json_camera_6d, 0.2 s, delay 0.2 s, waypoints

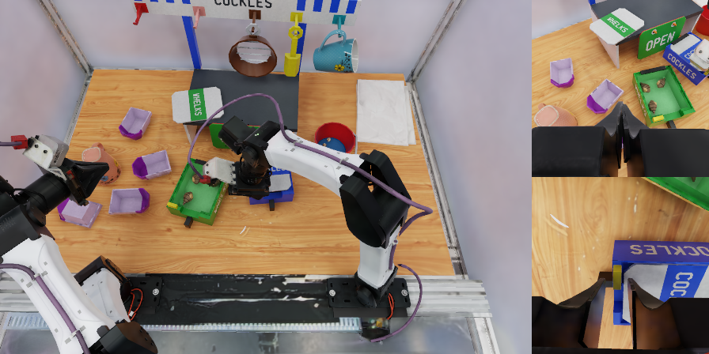R -28 39 856, -28 48 84, -12 -88 46, 25. L -342 -22 674, 50 -64 58, 86 47 -22, 0. Camera 855, 2 -46 -89
{"right": {"position": [-0.028, 0.039, 0.856], "rotation": [-0.954, -0.032, -0.297, -0.115, -0.879, 0.462], "gripper": 0.025}, "left": {"position": [-0.342, -0.022, 0.674], "rotation": [0.134, -0.605, -0.785, 0.855, 0.470, -0.217], "gripper": 0.000}}

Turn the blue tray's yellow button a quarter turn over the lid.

{"right": {"position": [-0.030, 0.039, 0.858], "rotation": [-0.953, -0.039, -0.300, -0.102, -0.891, 0.442], "gripper": 0.000}, "left": {"position": [-0.342, -0.022, 0.673], "rotation": [0.130, -0.599, -0.790, 0.857, 0.469, -0.215], "gripper": 0.000}}
